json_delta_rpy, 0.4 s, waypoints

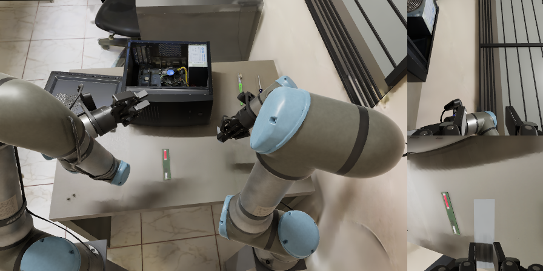R 395 -187 145, -11 61 -79, -21 -79 -58, 21. L 441 75 350, 50 -87 -1, 1 -1 100, 46. Camera -110 4 1079, 48 -11 -87, -12 -99 6

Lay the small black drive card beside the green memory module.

{"right": {"position": {"x": 17.4, "y": 53.1, "z": 65.6}, "rotation": {"roll": 25.1, "pitch": -2.4, "yaw": 12.6}, "grip": 0.00}, "left": {"position": {"x": 0.0, "y": 0.1, "z": -0.2}}}
